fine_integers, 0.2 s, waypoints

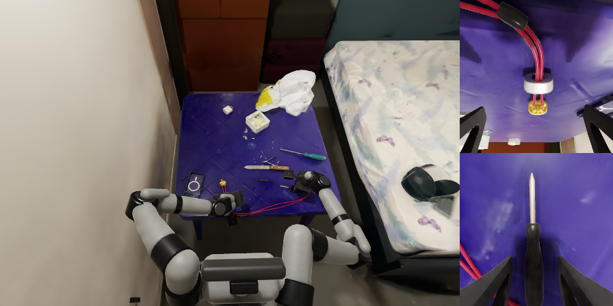R 444 -322 24, 8 25 -97, 96 -29 0, 42. L 383 23 62, 48 7 -87, -16 99 -1, 89. Camera -81 36 1211, 53 -2 -85, -3 -100 1
44419,-32240,2368,-23903,-17649,-3137,4158,38301,2251,6200,-2186,26261,445,8927

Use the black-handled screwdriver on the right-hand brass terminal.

44408,-32318,1753,-23795,-17879,-3022,4174,38312,2231,6218,-2189,26260,437,8927
